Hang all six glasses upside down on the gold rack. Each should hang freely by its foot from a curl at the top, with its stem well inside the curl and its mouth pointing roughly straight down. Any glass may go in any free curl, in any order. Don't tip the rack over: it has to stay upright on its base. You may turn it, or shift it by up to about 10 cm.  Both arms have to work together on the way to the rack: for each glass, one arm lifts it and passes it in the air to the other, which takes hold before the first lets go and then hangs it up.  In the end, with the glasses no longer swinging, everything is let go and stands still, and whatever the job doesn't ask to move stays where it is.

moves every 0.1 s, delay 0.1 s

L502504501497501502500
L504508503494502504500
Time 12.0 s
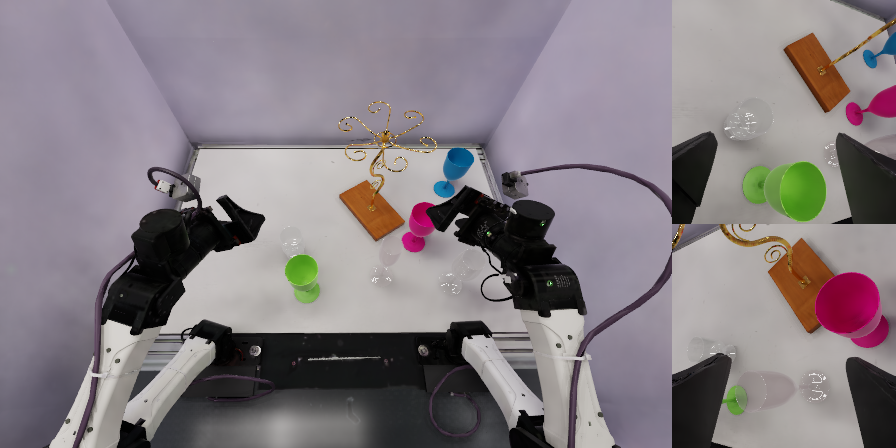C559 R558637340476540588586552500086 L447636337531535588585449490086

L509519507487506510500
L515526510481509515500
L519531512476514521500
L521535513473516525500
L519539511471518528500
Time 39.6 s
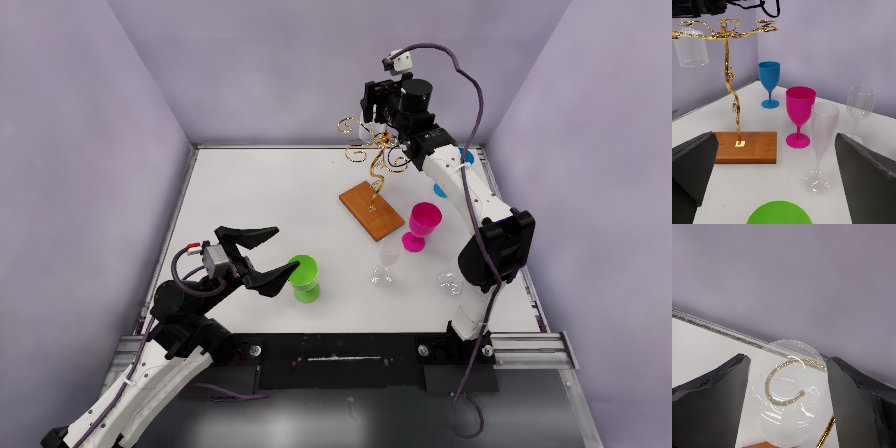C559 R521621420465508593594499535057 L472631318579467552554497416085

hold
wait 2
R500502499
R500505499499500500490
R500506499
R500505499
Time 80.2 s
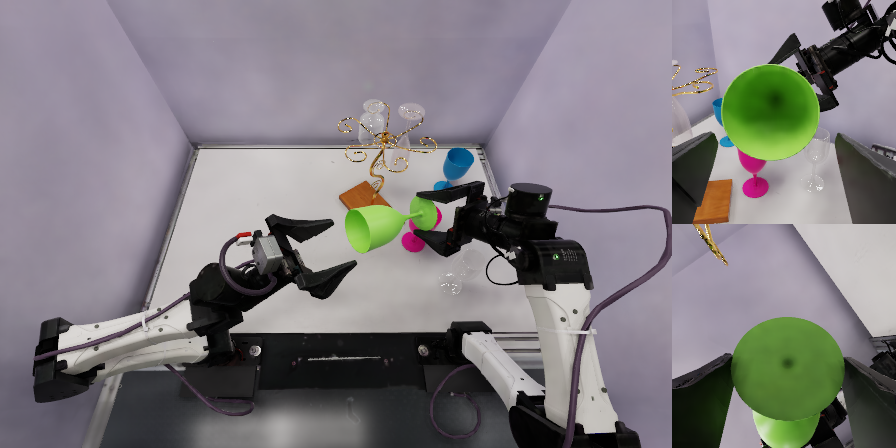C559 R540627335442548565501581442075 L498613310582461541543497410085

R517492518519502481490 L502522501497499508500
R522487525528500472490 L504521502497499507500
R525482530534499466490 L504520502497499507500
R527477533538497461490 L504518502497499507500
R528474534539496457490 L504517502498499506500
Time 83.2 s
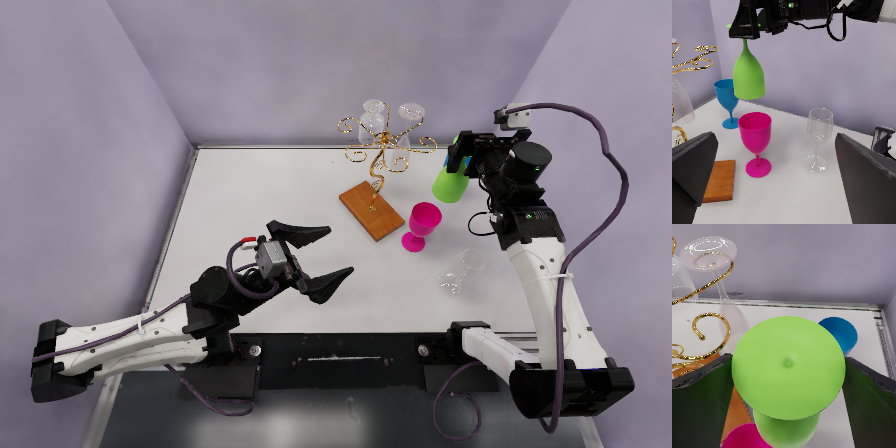C559 R572618375497512599600500503075 L499619311584468543545498411085

L500498500
hold
hold
hold
hold
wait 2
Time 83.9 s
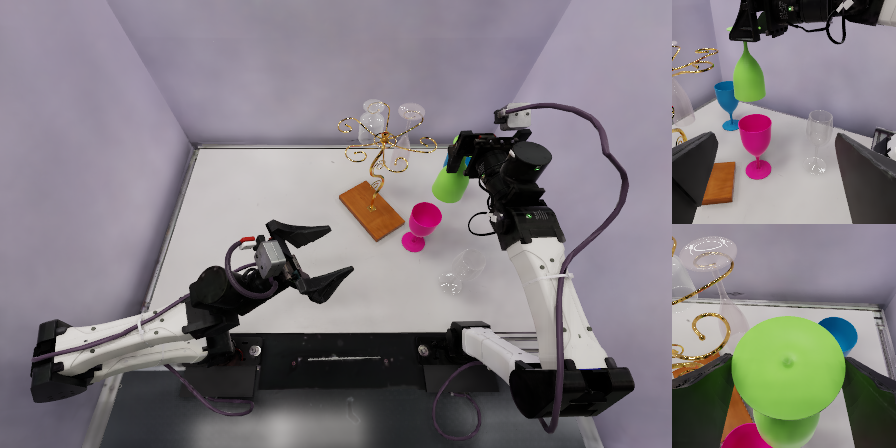C559 R572618375497512599600500503075 L499618310584467543545497411085

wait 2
R496499506
R493498514501498500490
R494498513
R496496512
R497491506
R498487504504499500490
R498487503504500500490
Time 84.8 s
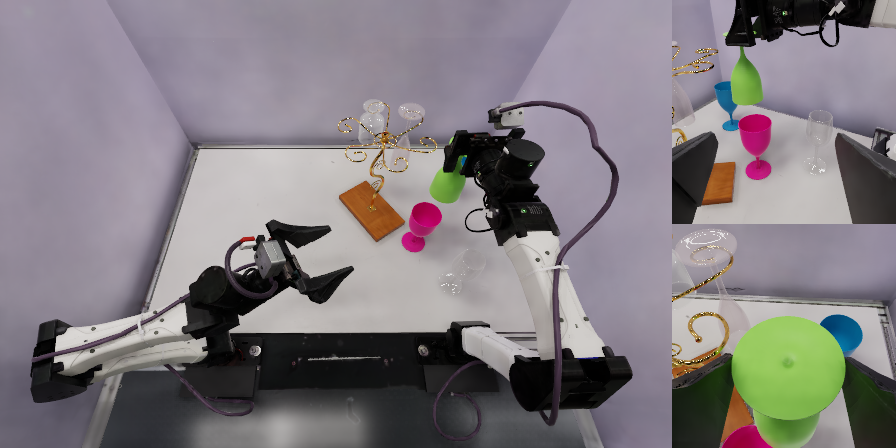C559 R571621377497514599600500504075 L499618310584467543545497411085

R498488503503500500490
R497490510
R497493516
R495499528500500501490
R492505537
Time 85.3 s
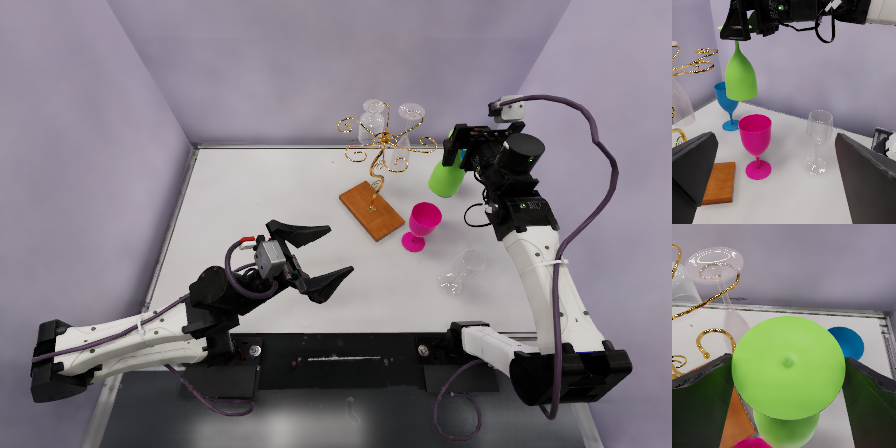C559 R570618381495512599600500505075 L499618310584467543545497411085

R487503540499499501490
R485501539500498501490
R481497529501497502490
R478494521503497502490
R473494510503495502490
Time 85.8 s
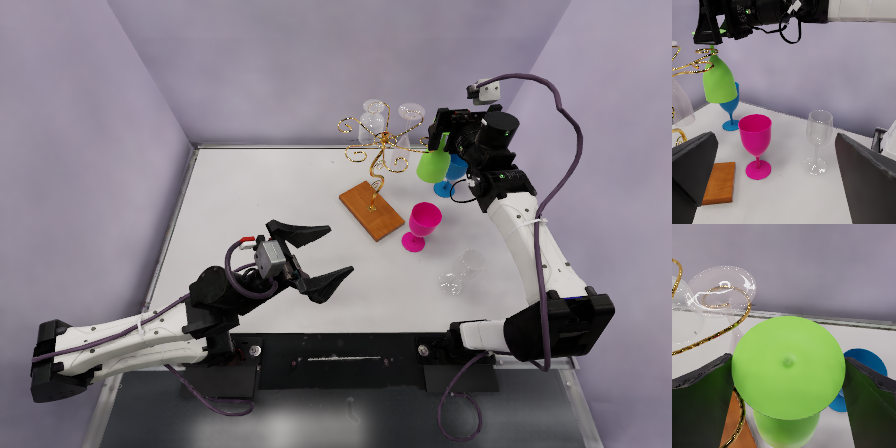C559 R563621396490514599599500510075 L499618310584467543545497411085

R470495504502494502490
R474497495501494501490
R476499490500495501490
R480503486498496501490
R482507483497496501490
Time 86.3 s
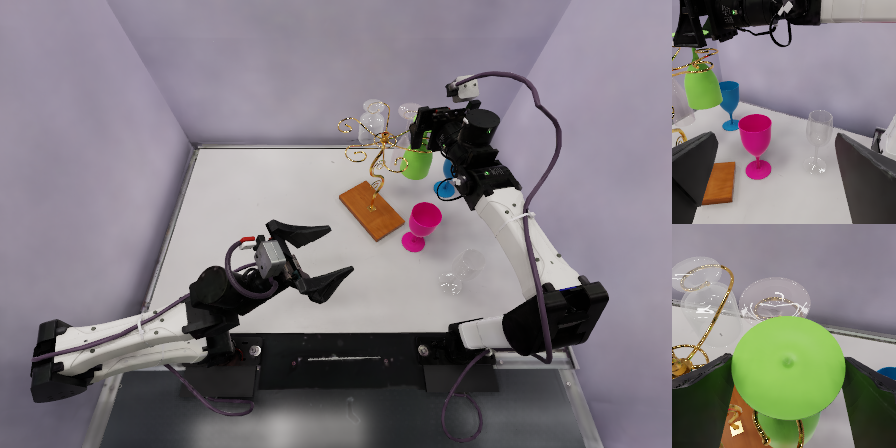C559 R552620396481512597598500519075 L499618310584467543545497411085

R487507480497497500490
R490509477496498500490
R494513476496499500490
R498516476495499500490
R509519479494502500490
